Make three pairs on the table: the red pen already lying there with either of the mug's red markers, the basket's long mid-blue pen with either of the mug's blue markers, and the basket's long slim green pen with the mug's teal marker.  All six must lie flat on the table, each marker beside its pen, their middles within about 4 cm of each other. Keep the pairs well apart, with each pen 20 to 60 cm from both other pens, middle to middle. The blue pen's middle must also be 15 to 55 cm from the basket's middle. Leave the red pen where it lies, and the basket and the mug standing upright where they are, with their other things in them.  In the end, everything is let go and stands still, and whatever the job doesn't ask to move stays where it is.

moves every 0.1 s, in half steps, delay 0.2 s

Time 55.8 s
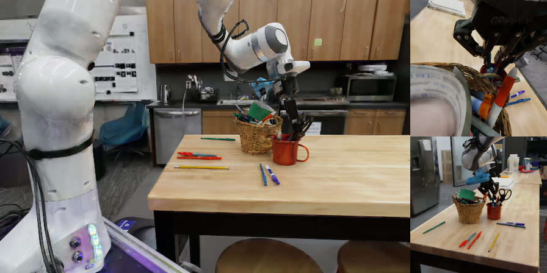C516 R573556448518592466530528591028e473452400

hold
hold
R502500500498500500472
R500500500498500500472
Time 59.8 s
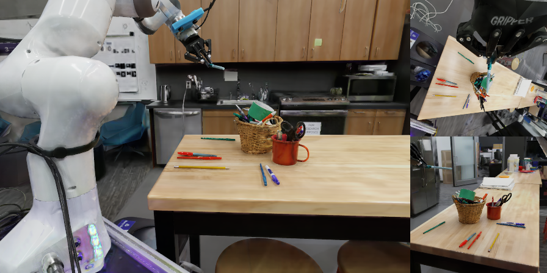C516 R504507518557573462419543460012e446458425

R477664468459414523490
R486670449462418522490
R488672439464420520490
R487672435466422521490
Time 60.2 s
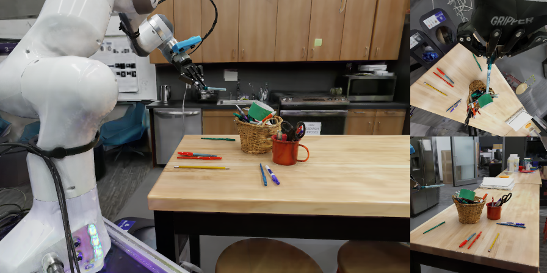C516 R499533520562573472439523424012e447456423

R484660440471432520490
R484648447475442517490
R485620461485460513490
R485600476491472510490
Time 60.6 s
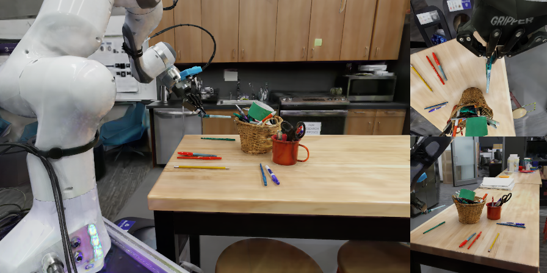C516 R499560514564575481466505406012e450455421

R489576487496484507490
R491560494499488506490
R495542497501492504490
R494532499501494502490
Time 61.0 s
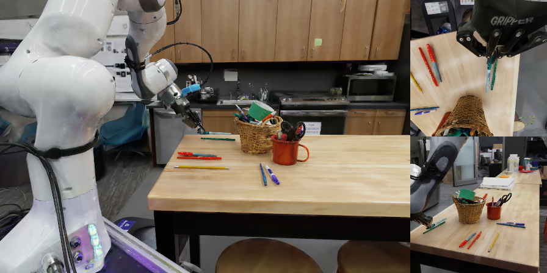C516 R498573511563575483475499403012e452457422

R494518499
R494510501
R494504501505496503490
R493502502505498503490
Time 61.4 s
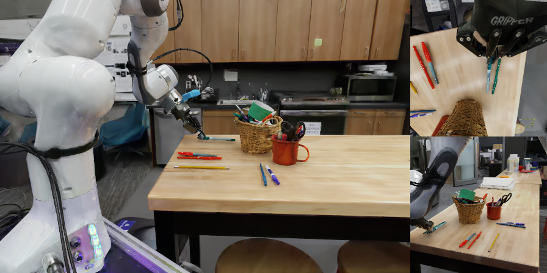C516 R498577510564575483476498403012e452458423

R494502501503498503490
R494502501
R494502499
R495500497
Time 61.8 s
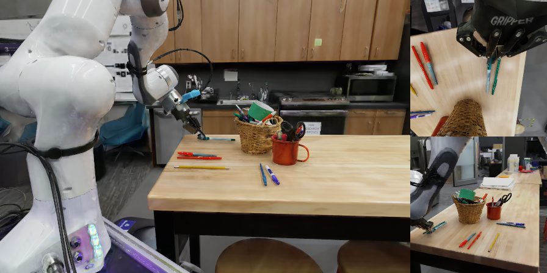C516 R498577511563576484476499403012e452458424

R498500493
R499498494
R501496494
R501494494
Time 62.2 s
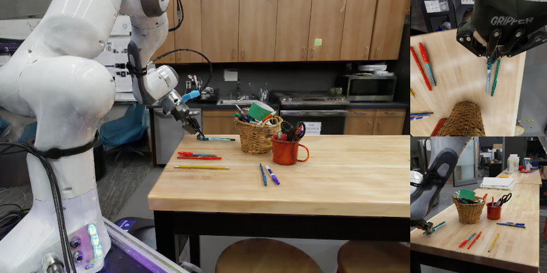C516 R497578511563576484477499403012e452458423

R501492496
R499494498
R498496500
hold
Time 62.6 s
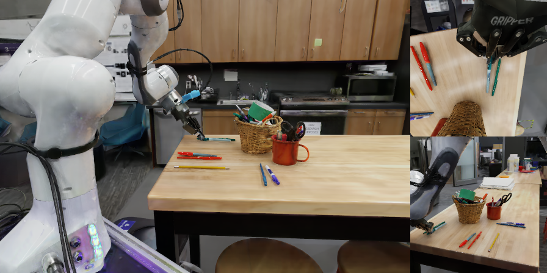C516 R497577511563576485477499403012e452458423

hold
hold
hold
R498502501500500500514
R498502501500500500508
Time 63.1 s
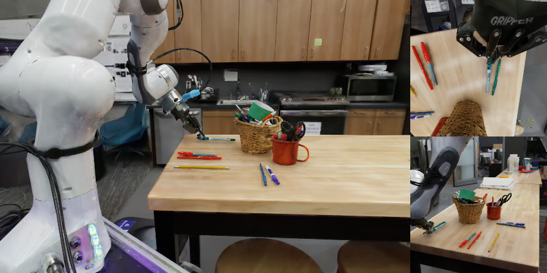C516 R497577510563576485477500403012e452458423

R498502501500500500508
R498500501
R493484502
R489466503
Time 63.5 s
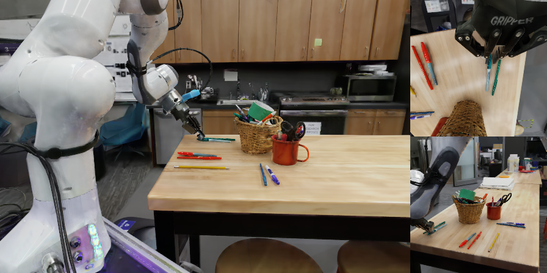C516 R497577510563576485477500403019e452457423

R480426505
R472394504
R465358500498500501540
R462336495494500501540
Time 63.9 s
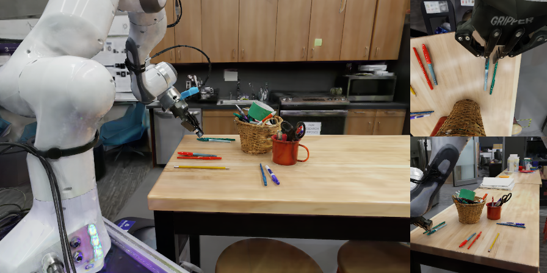C516 R495571513563577487477502403019e450455420

R463330493494500501540
R463336491492502500540
R469370492491502502540
R477402494491502502531
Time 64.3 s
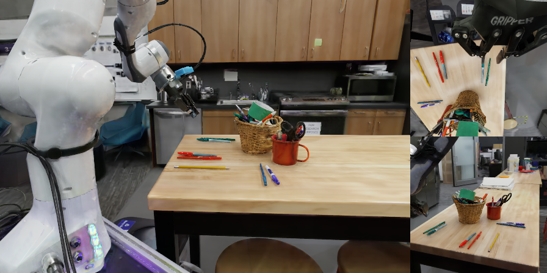C516 R490547514563576488478504403049e446447413

R485446494491502502522
R493476494491502504513
R495494495491502504500
R497498495491502504500
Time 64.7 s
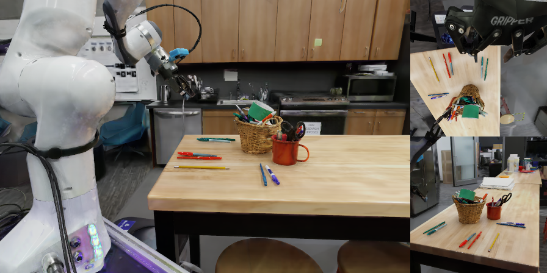C516 R487535514564576489478504403080e443444408

R497498495491502504500
R497498497491502504500
R498498501493502502500
R499500506
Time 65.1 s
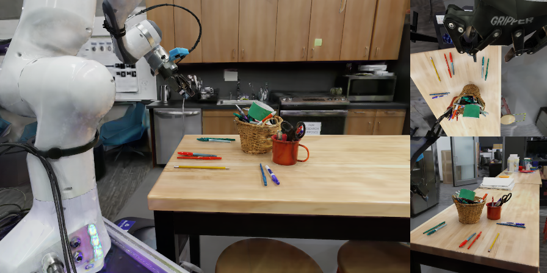C516 R487535512563576487477502403080e443444409

R499502506
R501504506
R501504504
hold
